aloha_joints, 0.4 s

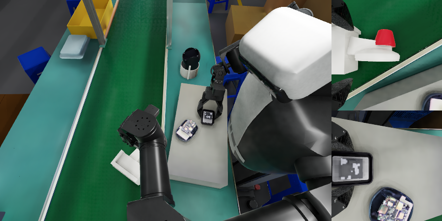R joints 73 -44 -19 -153 17 24 53, 107 -197 133, 8 49 -87, 99 -16 0, 66. L joints -79 20 -97 -97 -3 49 -73, 431 -8 160, -2 -4 -100, -85 53 0, 92. Camera 311 245 922, 2 -52 -85, -100 -3 0
[-1.372, 0.343, -1.696, -1.695, -0.053, 0.851, -1.273, 0.99, 1.273, -0.774, -0.333, -2.663, 0.296, 0.411, 0.930, 0.71]

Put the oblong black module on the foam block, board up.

[-1.324, 0.331, -1.708, -1.634, -0.061, 0.815, -1.234, 0.56, 1.267, -0.780, -0.332, -2.657, 0.297, 0.407, 0.935, 1.00]
